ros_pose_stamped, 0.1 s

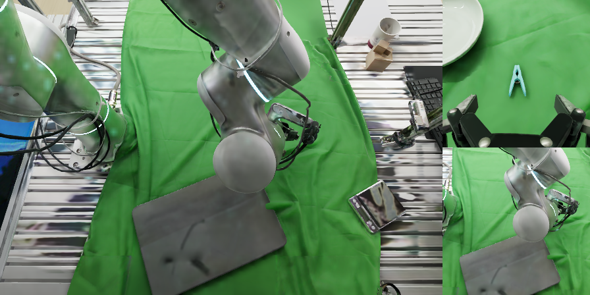R 519 39 48, 30 57 -77, 88 -48 -1, 93. Camera 363 -315 726, -1 37 -93, 100 1 -1
pose: {position: {x: 0.5187, y: 0.0394, z: 0.0475}, orientation: {x: -0.808, y: -0.480, z: -0.293, w: 0.178}}
gripper: {position: 0.0932}

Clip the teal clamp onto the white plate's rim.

pose: {position: {x: 0.5196, y: 0.0405, z: 0.0472}, orientation: {x: -0.807, y: -0.480, z: -0.293, w: 0.178}}
gripper: {position: 0.0893}
